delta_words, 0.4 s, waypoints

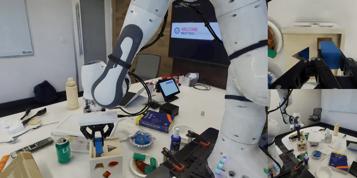R -135 459 584, 3 100 -2, -98 3 -22, 30. Camera 648, 1 34 94, 100 -3 0

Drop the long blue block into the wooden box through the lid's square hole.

R left 2 down 13 tipleft 1 close 29
